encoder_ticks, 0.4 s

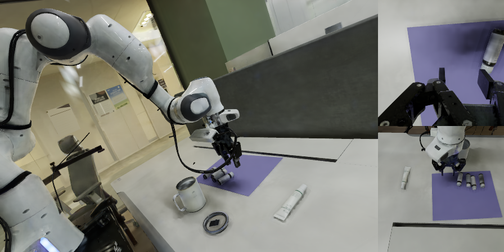R joints -24 43 12 -110 -15 151 -1, 604 -123 90, 1 1 -100, 4 100 1, 49. Camera 169 -671 429, 49 85 -19, 76 -53 -39
1777,2543,2184,801,1880,3769,2042,49

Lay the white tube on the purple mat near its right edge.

1724,2540,2182,815,1882,3747,1984,48
